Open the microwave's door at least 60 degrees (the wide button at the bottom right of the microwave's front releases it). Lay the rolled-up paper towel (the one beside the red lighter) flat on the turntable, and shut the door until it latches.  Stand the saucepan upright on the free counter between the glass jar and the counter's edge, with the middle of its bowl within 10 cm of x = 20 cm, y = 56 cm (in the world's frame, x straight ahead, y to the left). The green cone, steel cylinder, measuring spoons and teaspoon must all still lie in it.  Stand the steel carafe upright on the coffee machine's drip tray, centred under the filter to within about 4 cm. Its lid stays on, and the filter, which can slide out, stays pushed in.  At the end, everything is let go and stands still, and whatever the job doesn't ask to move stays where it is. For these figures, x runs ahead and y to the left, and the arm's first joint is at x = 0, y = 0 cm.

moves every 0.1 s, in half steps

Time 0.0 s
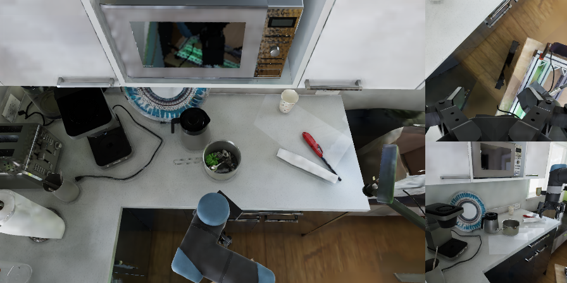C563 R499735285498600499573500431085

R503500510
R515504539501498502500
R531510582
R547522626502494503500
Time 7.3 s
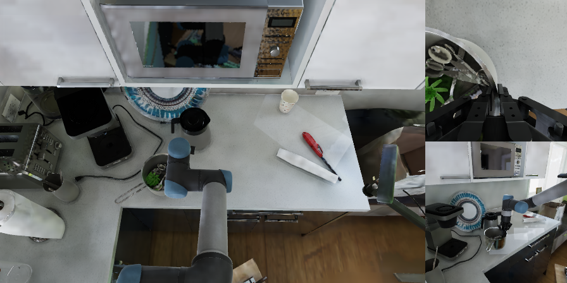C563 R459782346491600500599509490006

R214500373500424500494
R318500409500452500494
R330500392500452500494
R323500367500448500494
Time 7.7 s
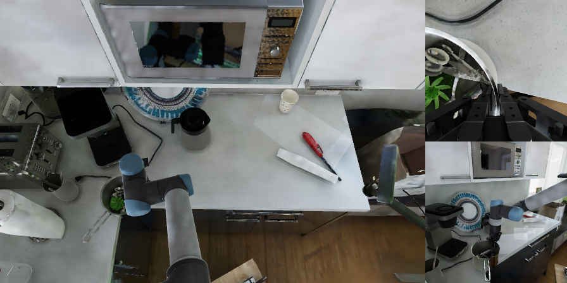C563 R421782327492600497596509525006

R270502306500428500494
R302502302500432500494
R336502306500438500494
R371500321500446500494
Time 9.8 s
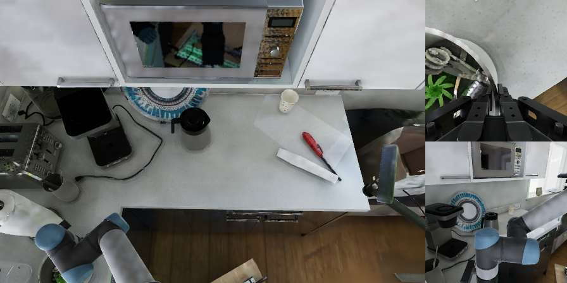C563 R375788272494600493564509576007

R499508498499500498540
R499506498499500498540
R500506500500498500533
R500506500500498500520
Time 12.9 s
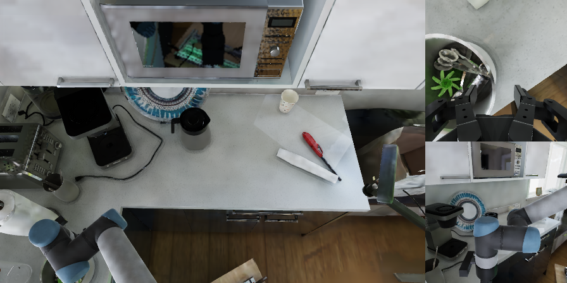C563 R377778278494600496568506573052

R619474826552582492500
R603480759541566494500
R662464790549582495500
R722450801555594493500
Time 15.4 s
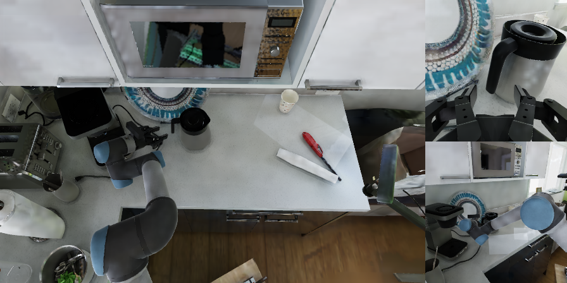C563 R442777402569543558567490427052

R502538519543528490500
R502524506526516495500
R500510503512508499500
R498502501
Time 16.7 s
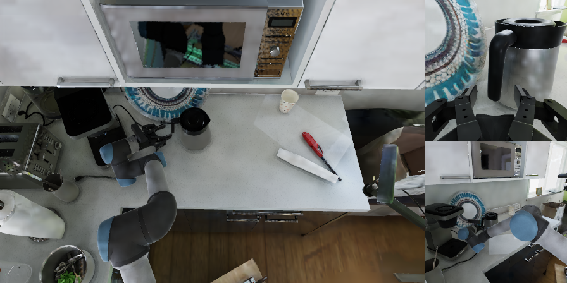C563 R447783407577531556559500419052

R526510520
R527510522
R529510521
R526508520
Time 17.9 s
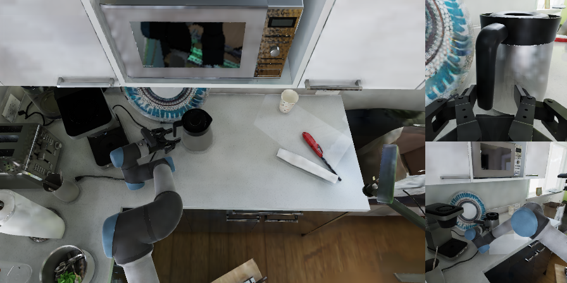C563 R457786403577531556559499419052

R519494475
R520494474
R522492473
R521492471
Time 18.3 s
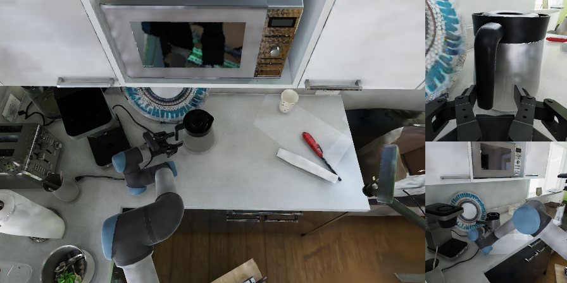C563 R460786398577531556559499419052

R521492471
R521494471
R522494473
R519494475
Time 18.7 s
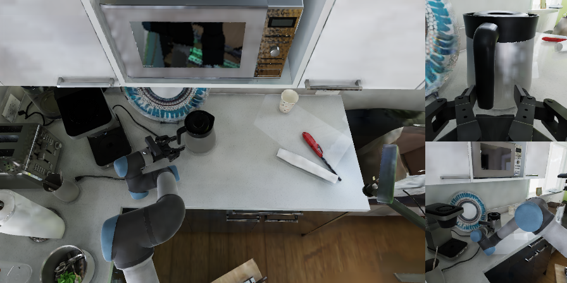C563 R463786393577531556559499419052

R503486488
R488480497
R477476503
R477476503
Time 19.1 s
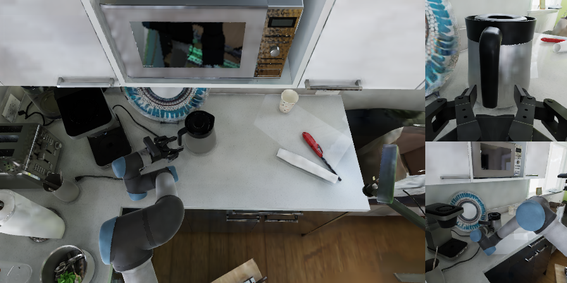C563 R461785392577531556559499419052

R484470499503500498500
R490462497506502495500
R496458495507504492500
R496458495505506494500
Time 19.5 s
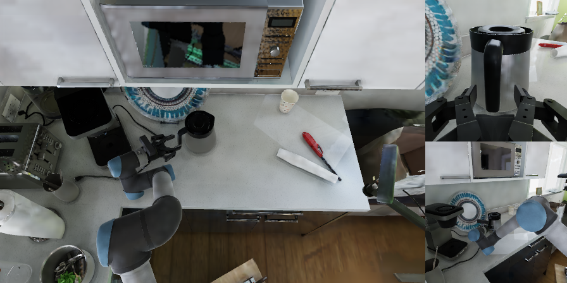C563 R459780391579527555558499418052

R498466497504504495500
R496466495505504496500
R496464495506504495500
R495460494505504494500
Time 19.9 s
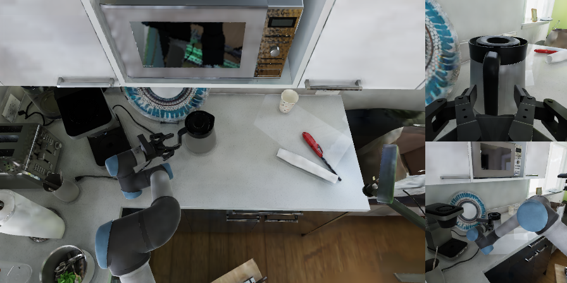C563 R459775390581523554556499417052

R495458494505504494500
R496466495504504495500
R499478498
R500488500
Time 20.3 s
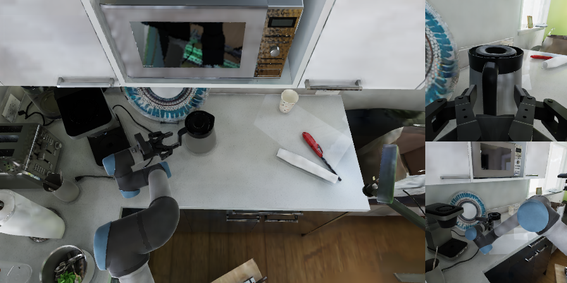C563 R458771389583520552554499416052

R500492500
R500492500
R500492500
R500492500
R500494500
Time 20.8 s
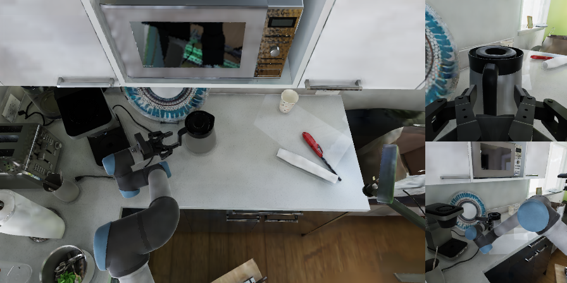C563 R458770389583520553554499416052

hold
hold
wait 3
R509504505502500499507
R520506510503500498507
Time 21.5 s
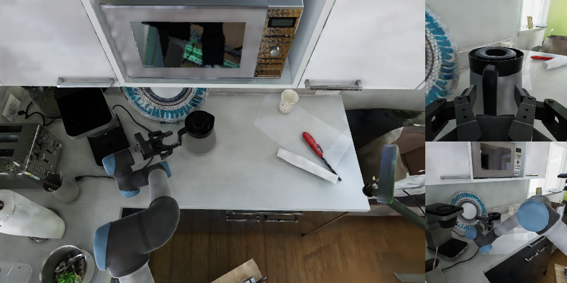C563 R459769390583519553554500416056

R529510515502502496506
R532512515
R531510517500502497495
R532508518502500499495
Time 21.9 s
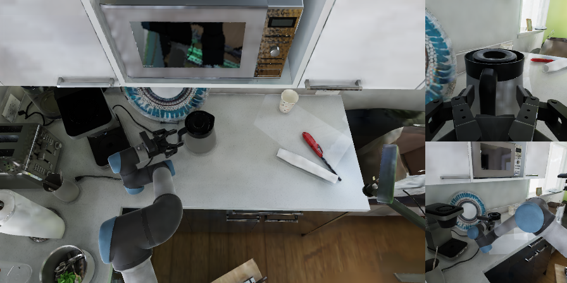C563 R464770392583517552553500415056

R530506519
R533508520500500497500
R532508518
R529508518
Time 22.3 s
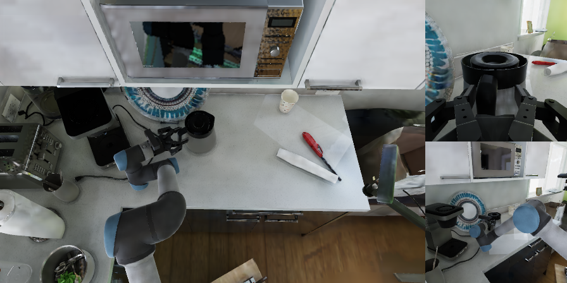C563 R469770396584516553553500415054

R519508511500500500460
R509508505500500500460
R503510500500500500460
R503510500500502500464
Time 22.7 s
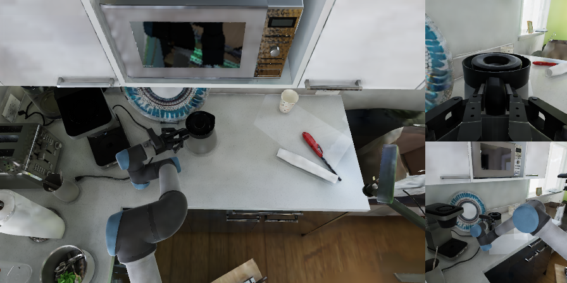C563 R470770396583516553553500415025

R504510502500502500475
R503508500500500500475
R501508502497500500475
R503508500
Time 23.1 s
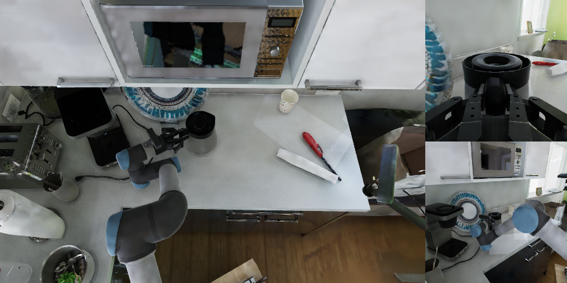C563 R470770397584516552553500415026

R503508500
R502508499
R501508502
R502498499502492499490
R502486493502486499490
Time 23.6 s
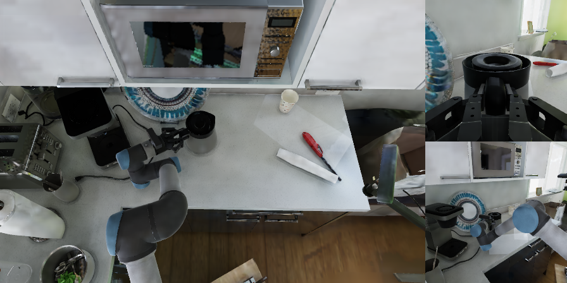C563 R470769396583515554555500417026

R503476490502482496490
R503470490502478496490
R503466488505472494490
R503470488505474496490
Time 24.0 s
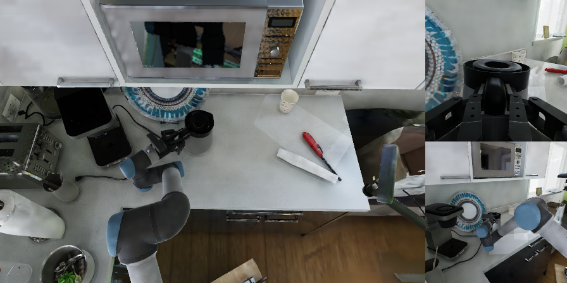C563 R470766394574512566567499426025

R503470488506474495490
R503466488508474497490
R503466488506476495490
R502474493504488499490
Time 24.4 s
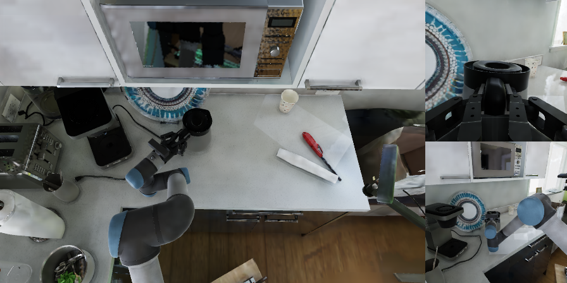C563 R471762392563509577578499437025

R502484499
R503486500
R502486499
R502486499
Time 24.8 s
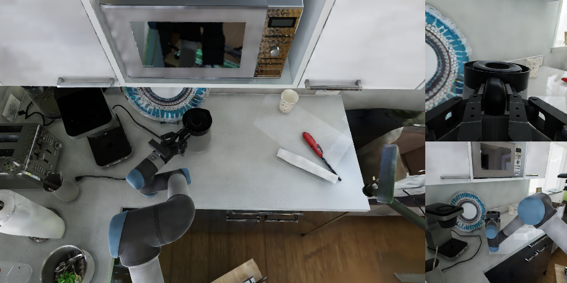C563 R471762392563509578578499437025

R502488499
R500490500
R500494500
R500496500
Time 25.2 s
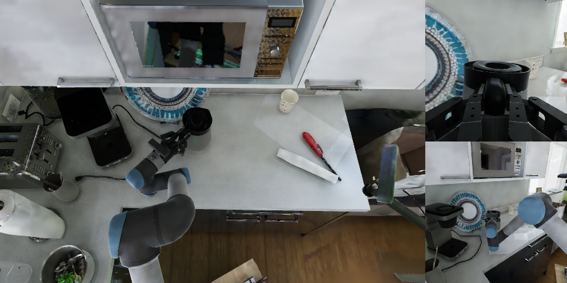C563 R471761392563508578578500437025

hold
hold
R496498501500496500490
R483496501499488498490
R463494498497476500490
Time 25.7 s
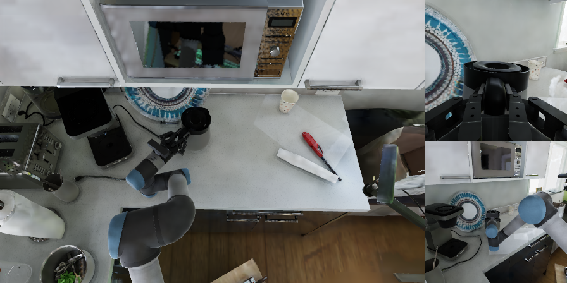C563 R469760392559508580580500441025

R441494493497466500490
R421490483497456500490
R402488472496448498490
R388484458496440495490
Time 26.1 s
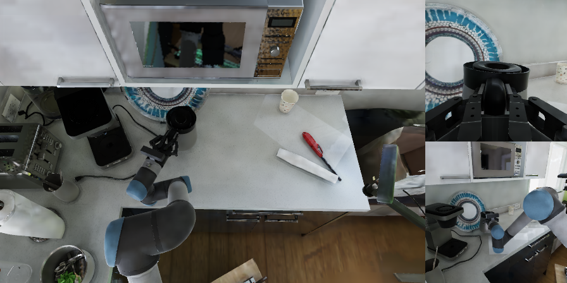C563 R455758389535510593594498465025

R378482441498436497490
R371480423499434496490
R371478406499434496490
R376478393501438494490
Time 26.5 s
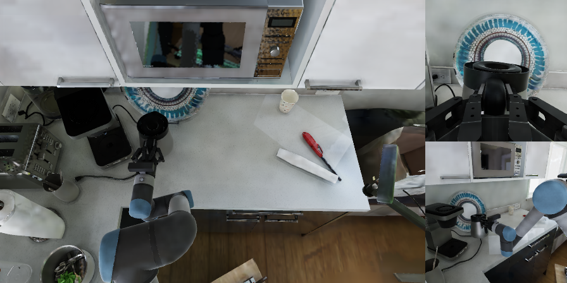C563 R433754375496510599600496505025

R387478388502442496490
R401482389502448496490
R420484400503456498490
R441488417503466498490
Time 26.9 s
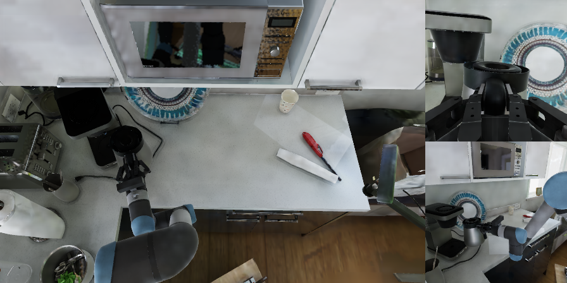C563 R416751357466509594594494535025

R464492447502478499490
R482498474500490497490
R494502492
R499504498
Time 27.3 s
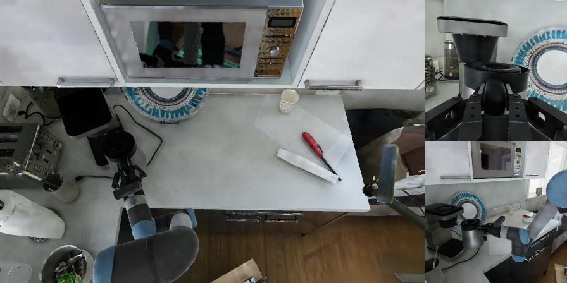C563 R413750352460509591591493541025

hold
R499504498
R499504498
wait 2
R496514501504500502490
R494524505508500504490
R491532507512502506490
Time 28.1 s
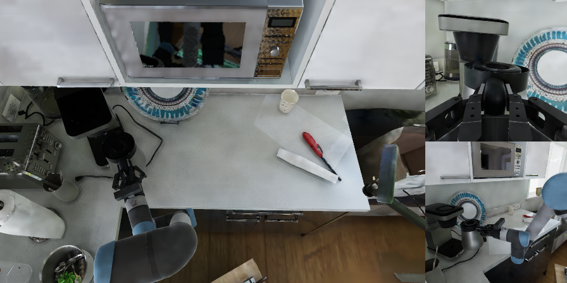C563 R412752352460505591591492541025

R491532507512502506490
R491532507512502506490
R491532507511500504490
R492524506508500504490
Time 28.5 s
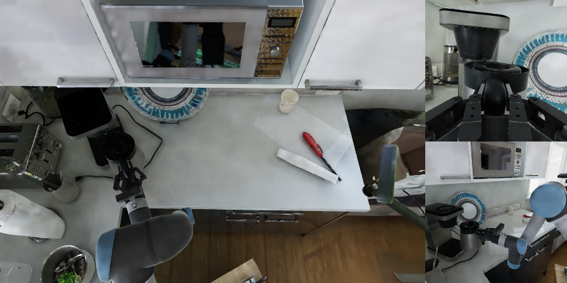C563 R411758353460497592592492539025

R486516511
R482510516
R476510521
R481510518
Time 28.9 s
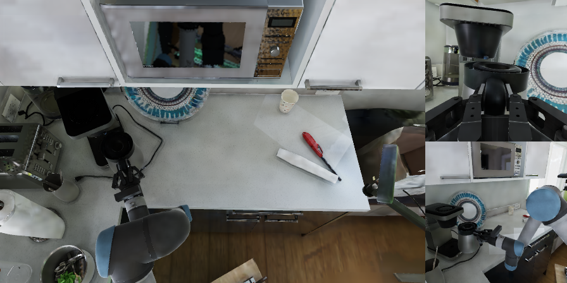C563 R408760356460496592592492539025

R477506516
R474502515
R468502517
R469502516
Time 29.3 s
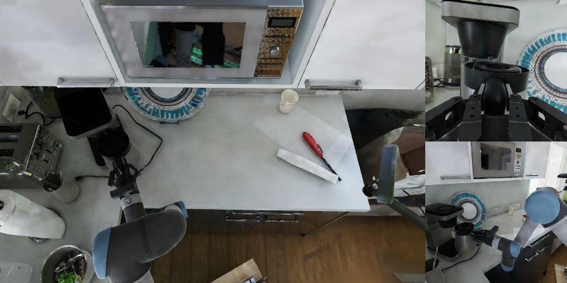C563 R403760359460496592592492539025

R469502516
R469502516
R474502515
R475502517
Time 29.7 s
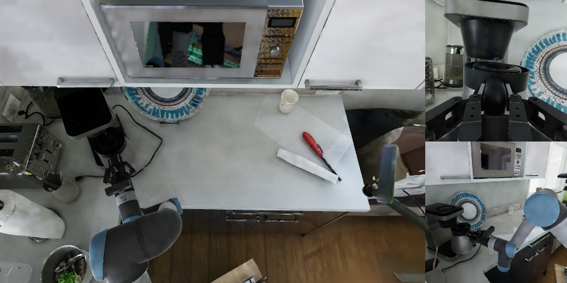C563 R398760361460496592592492539025

R475502520
R472502522
R472502522
R473502521
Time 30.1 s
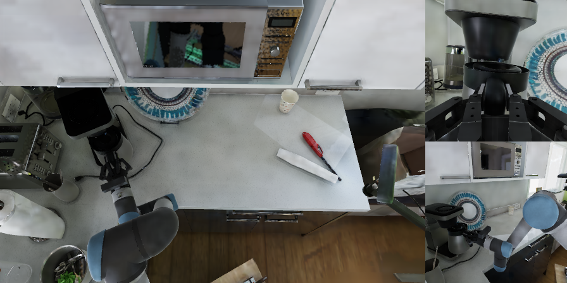C563 R393760365460496592592492539025

R473502521
R478502517
R480502520
R480504523
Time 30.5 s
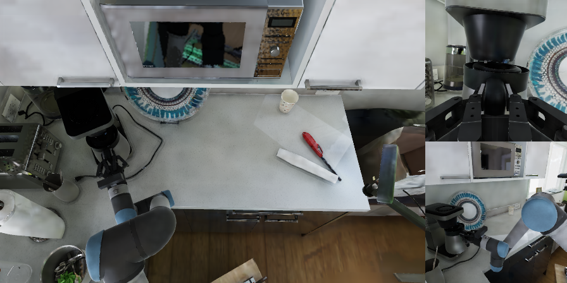C563 R390760368460496592592492539025

R478504527
R475504527
R478502527
R478502527
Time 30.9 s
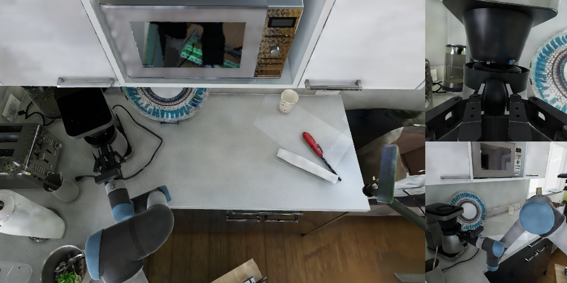C563 R386760373460496592592492539025

R482502522
R487502513500502500515
R494502505500502500515
R498502501500500500515
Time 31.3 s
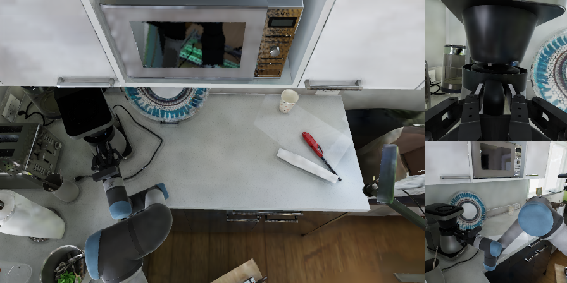C563 R384760375461495592592492539036

R498504501500500500507
R498504501
R501504502
R501504502
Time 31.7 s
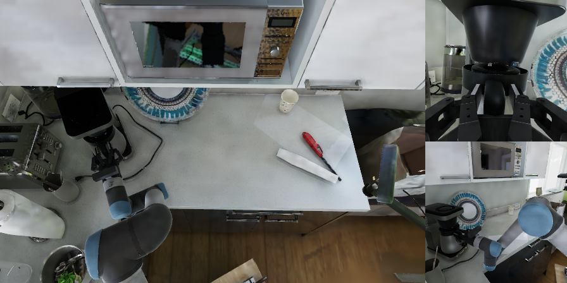C563 R384760375461495592592492539040

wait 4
R504502489
R508502478
R513500472
R512496473
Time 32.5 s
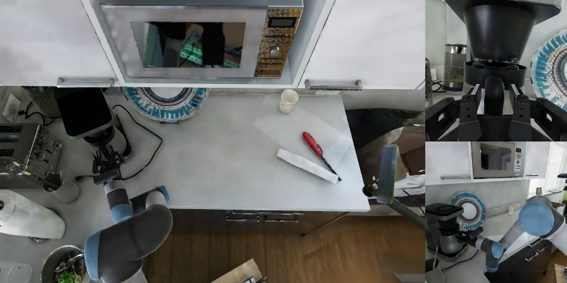C563 R386761372461496592592492539040

R510494474
R505492484
R506492485
R505492484
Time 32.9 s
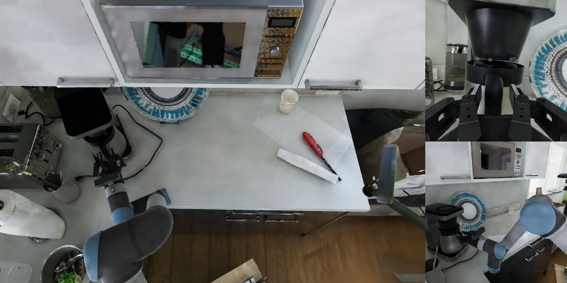C563 R387761369461496592592492539040

R505492481
R505492484
R505492484
R505492484
